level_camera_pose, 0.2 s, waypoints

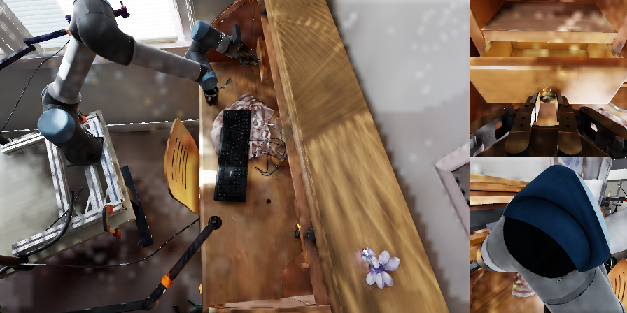R 86 836 931, 82 57 7, 8 0 -100, 22. Camera 1030, 0 89 46, 100 0 0
R522709483582557507508500400022

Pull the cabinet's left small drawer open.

R511709482582557506508500400000
